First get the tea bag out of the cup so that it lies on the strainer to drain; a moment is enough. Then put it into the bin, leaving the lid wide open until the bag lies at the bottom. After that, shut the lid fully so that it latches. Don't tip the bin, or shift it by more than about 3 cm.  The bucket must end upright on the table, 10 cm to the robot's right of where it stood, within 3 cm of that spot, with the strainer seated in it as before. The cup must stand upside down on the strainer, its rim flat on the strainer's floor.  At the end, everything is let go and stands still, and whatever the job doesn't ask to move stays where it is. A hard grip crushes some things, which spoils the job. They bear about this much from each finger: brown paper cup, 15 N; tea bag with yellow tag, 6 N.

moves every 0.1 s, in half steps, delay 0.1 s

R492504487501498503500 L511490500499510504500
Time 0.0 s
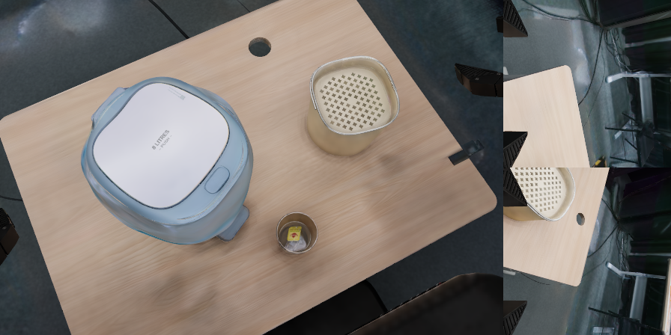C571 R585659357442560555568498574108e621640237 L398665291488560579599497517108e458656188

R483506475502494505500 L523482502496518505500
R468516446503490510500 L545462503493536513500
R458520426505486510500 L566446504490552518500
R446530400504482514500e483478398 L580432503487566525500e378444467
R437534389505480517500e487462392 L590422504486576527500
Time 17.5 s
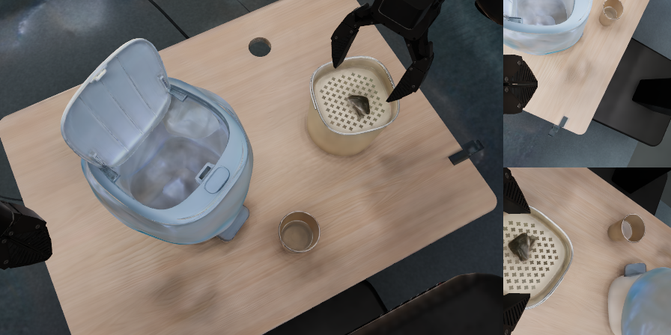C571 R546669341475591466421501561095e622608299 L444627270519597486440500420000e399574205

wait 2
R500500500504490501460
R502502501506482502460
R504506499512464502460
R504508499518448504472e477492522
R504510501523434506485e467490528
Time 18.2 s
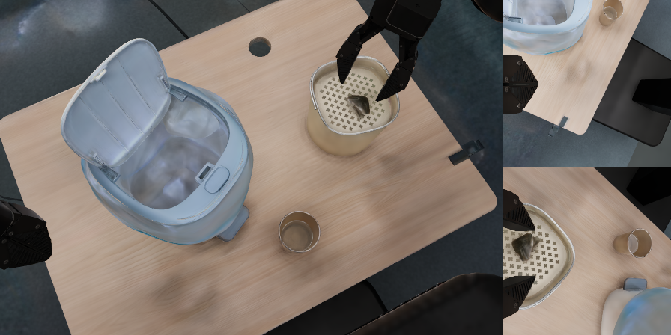C571 R546670341479592468410495544054e619609301 L444627270519597486440500420000e399574205

R509510505526424505493
R506512506526420505500
R502512505527422507500
R504512506526426505500
R505512504524426504500
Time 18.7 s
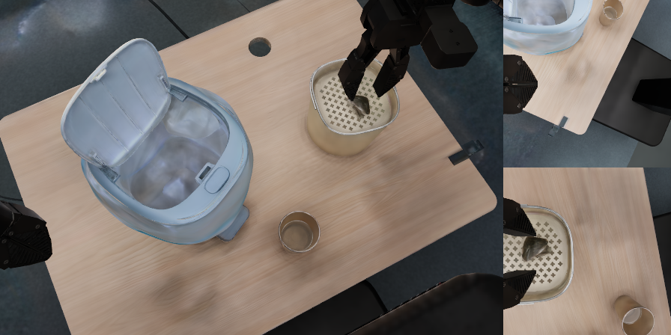C571 R548673342493598481405487473044e609609307 L444627270519597486440500420000e399574205

R503518503520440503500
R503526503516456503500
R500534500508474503500
R498534499504488501500
R507522509504496499500
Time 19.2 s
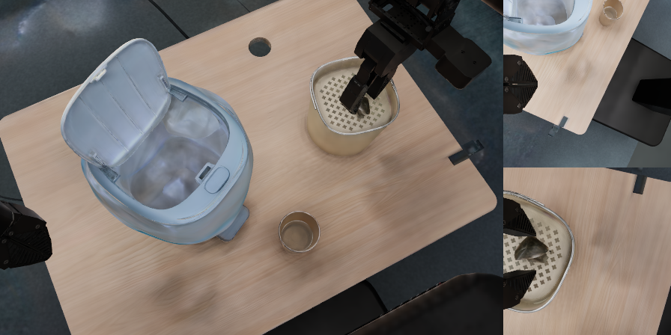C571 R548680341495600492424491435044e603607311 L444627270519597486440500420000e399574205

R507518505
R504514499
R503506499
R501502498500498500483e501490504
R501502498501498498483e501488504
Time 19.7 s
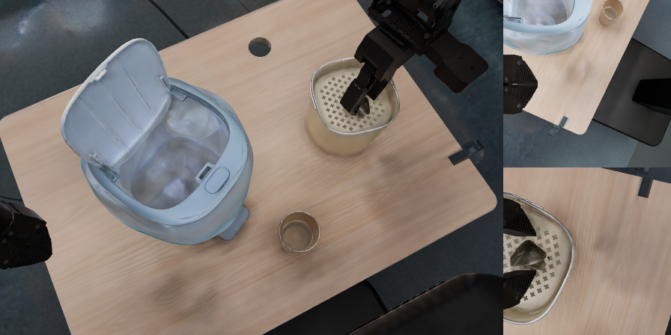C571 R549683342495600493425492434044e604605311 L444627270519597486440500420000e399574205

R504504499499500497487
R503504497498500499494
R501504496
R501504496
R501504496
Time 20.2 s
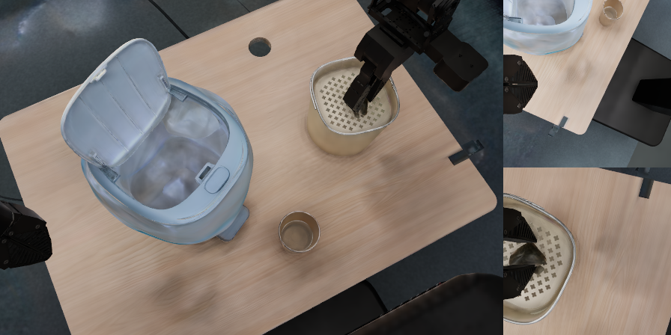C571 R549683343495600493425492434028e604604312 L444627270519597486440500420000e399574205

R501504496
R501498496
R501492496
R503470499
R503448503
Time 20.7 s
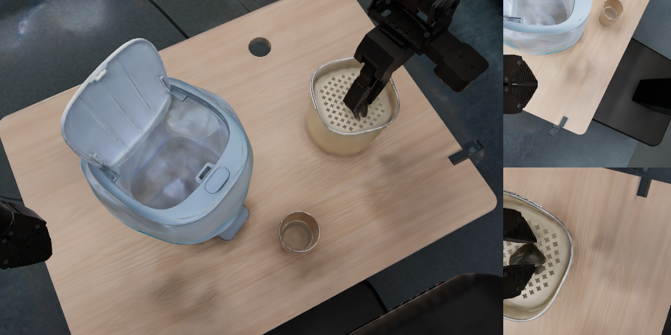C571 R549682341495600492425491434027e604602312 L444627270519597486440500420000e399574205

R502432507
R502428507e516440510
R504442508e510448508
R504456508
R503480503
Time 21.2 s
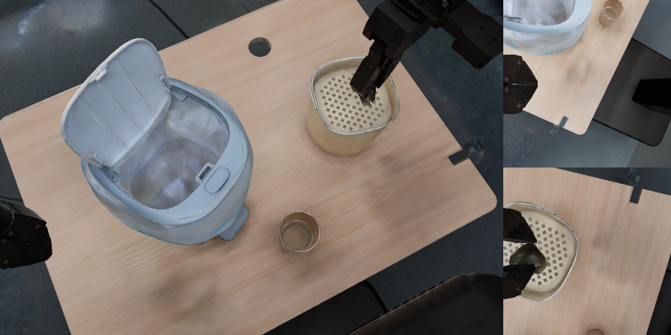C571 R549668342495600492425491434027e607592314 L444627270519597486440500420000e399574205

R501492503
R504498501
R503498503
hold
hold
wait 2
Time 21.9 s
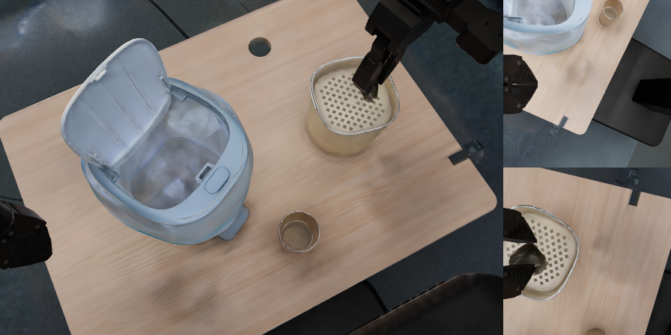C571 R549665342495600493425492434027e607590314 L444627270519597486440500420000e399574205

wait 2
R489492494 L495500513
R477484488502498501500 L491500526
R455468478506494502500 L479502552
R437458469508492503500 L470502572
R418444461511490506500 L460504594e528482584
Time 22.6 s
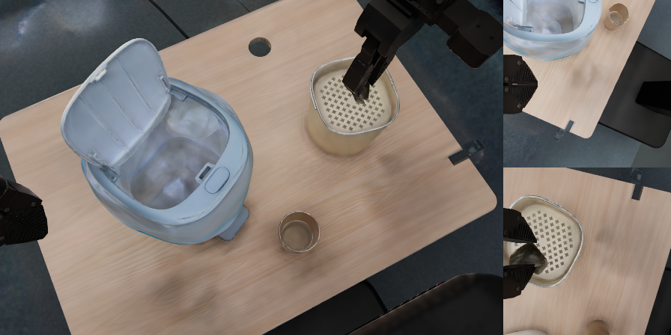C571 R544662340495600495426492433027e607589314 L442626275519597486440500420000e400574210

R407436452511488506500 L456504607e539484599
R401432450511486506500 L464502608
R401434450511486506500 L481502601
R401436450511488506500 L511502589
R401438450511488506500e441458517 L531500579
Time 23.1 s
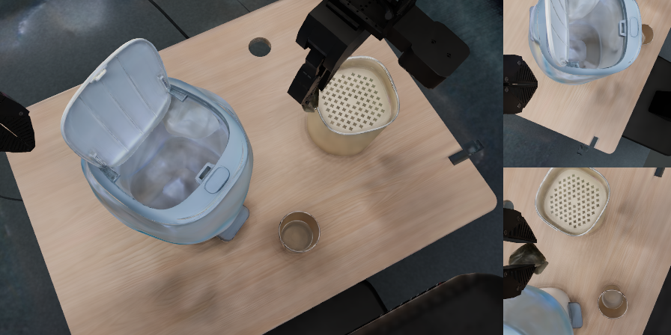C571 R522647329490599503432496427027e601583317 L435627301519597486439500420000e411572234

R400452448511488506500e431458514 L544498562e560486564
R399462449509490503500 L548498549e554482551
R399482445508492503500 L528498533
R397496444505492504500 L520500522
R405512451503494503500 L507502509
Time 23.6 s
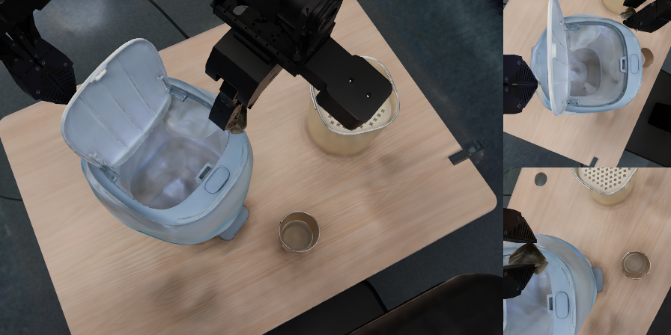C571 R494636315485598511438499421027e581576321 L445626317519597486440500420000e425570249

R413520457504496501500e419490495 L503502503
R434540470e439498493 Le509482503
R452554485502496501500 Le509480503
R473574499 L490500499
R485586501 L496500499
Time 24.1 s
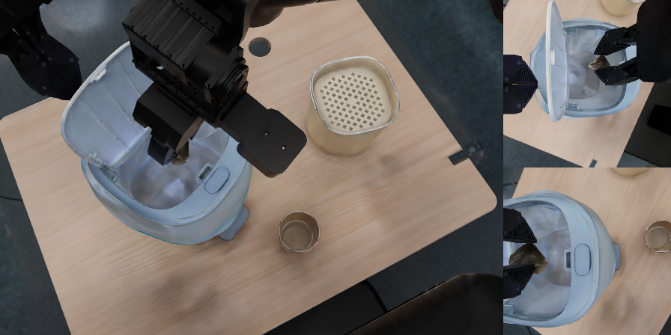C571 R476643308483598513441500419027e565577320 L447626318520597486440500420000e427568251

R488590504
R488590504
R488588504 Le511482504
R488588504 Le511482504
R489580502e479552486 L489500500
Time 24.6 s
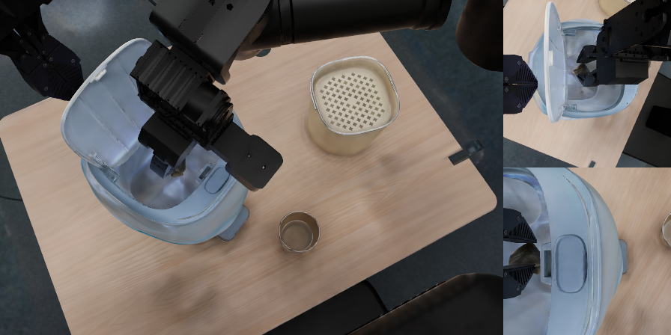C571 R472667311482598513441500419027e560588318 L447626317520597486440501420000e427567251

R491570501e482548485
R491548495
R492530497
R496516499500500500515
R499508496501500498515 Le511486504
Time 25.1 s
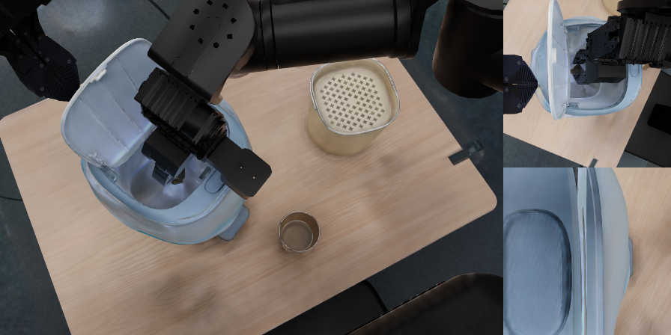C571 R470680312483598513441500419029e557596316 L446626317519597486440500420000e428566251

R499502496500500500511 Le511486504
R498500495498500499505 L492502499
R501488496 L500500500
R502478494
R506450494
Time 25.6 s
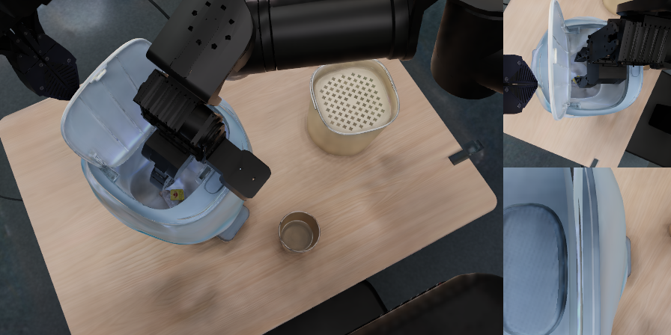C571 R470679311484598512441500419042e557595316 L446626318519597486440500420000e429565251

R509430493
R509408493
R514398490
R513394492e522462510 Le509490503
R513394492e518458509 Le509490503
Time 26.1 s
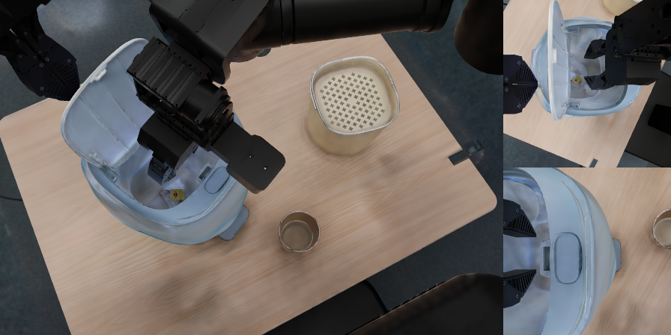C571 R474659309485598512441500419042e561587319 L446626318520597486440501420000e429564251

R510406491 L494502498
R508416494
R508442496
R505460498e508456501
R503480499e504466499
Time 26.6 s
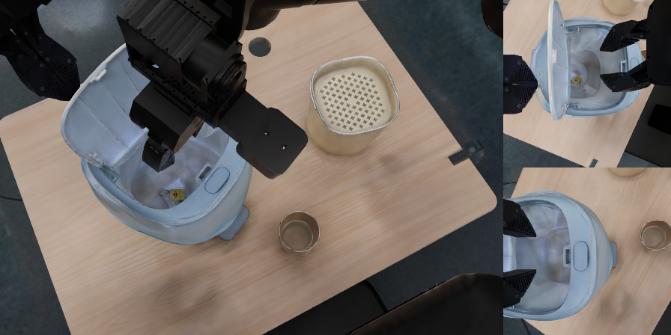C571 R477640306484598512441500419042e564579320 L446626318519597486440500420000e429563251

R501490504
hold
hold
hold
R513500507498504499500
R526500516498508499500
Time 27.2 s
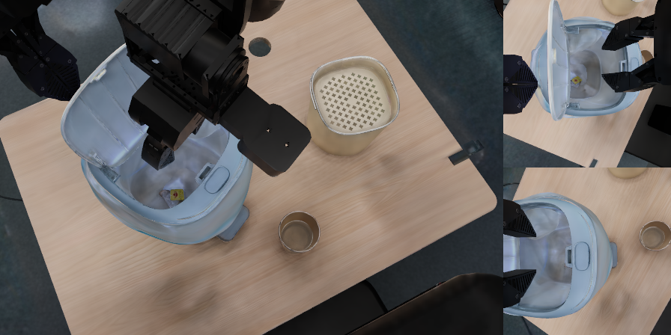C571 R477638307484598512441500420042e566575320 L446626318519597486440500420000e430563251

R554500534497520497500 L510498497
R573500545493526495500e571486504 L518496491
R593500561492534493500e589486500 L532494482
R607498570492538493500 L545496474
R611504571492540493500 L559500464
